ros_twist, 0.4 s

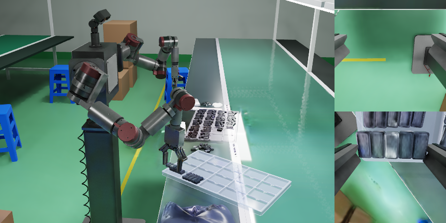R 383 -376 53, -7 4 -100, 82 -56 -8, 69. L 322 460 134, 1 -3 -100, 1 -100 3, 83. Camera 518 -1835 856, -10 93 -34, 99 11 0

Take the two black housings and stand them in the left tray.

right_twist: {linear: {x: 0.005, y: 0.006, z: -0.001}, angular: {x: 0.00, y: -0.02, z: 0.04}}
right_gripper: {position: 0.064}
left_twist: {linear: {x: 0.000, y: 0.000, z: 0.000}, angular: {x: 0.00, y: 0.00, z: 0.00}}
left_gripper: {position: 0.083}
